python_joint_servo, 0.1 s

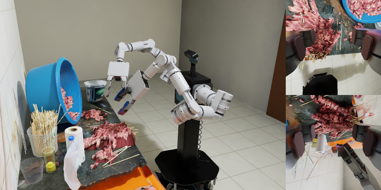R joints 39 84 121 49 11 59 117, 639 32 1003, 28 65 -70, -92 39 -1, 101. L joints -21 65 -34 -80 -89 97 -68, 649 221 994, 50 -41 -76, -2 -88 47, 102. Torso joints 10. Base. Head 0 26. Camera 946 1750 1640, -27 -90 -34, -96 29 0
right.servo_j([0.681, 1.462, 2.115, 0.851, 0.186, 1.027, 2.041])
right.gripper.move(0.101)
left.servo_j([-0.375, 1.136, -0.593, -1.394, -1.558, 1.685, -1.192])
left.gripper.move(0.102)
torso.move(0.010)
base.move(0.000, 0.000, 0.000)
head.move(0.000, 0.459)

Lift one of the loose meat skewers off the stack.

base.move(0.010, 0.001, -0.002)
